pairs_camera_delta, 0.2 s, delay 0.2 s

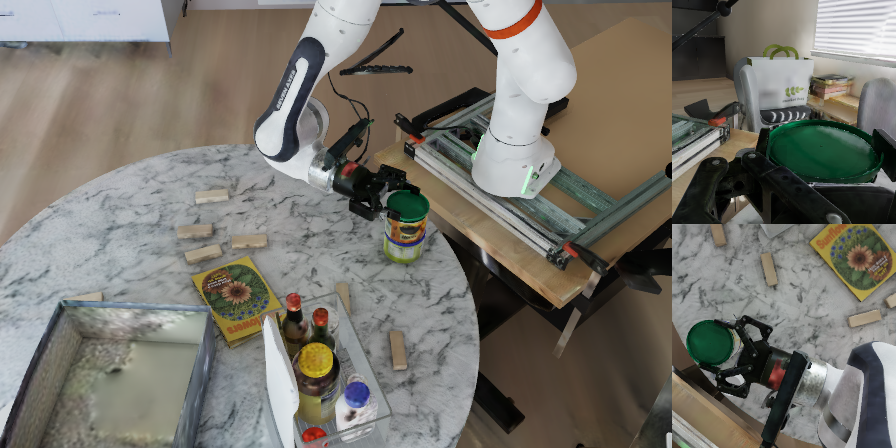R 148 -39 1241, 85 38 -36, -53 60 -60, 82. Camera 1018, 0 -68 -73

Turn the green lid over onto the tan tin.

position x=-10 y=-46 z=-39 rotation rx=-22.2 ry=-10.3 rz=+9.5 grip=-40
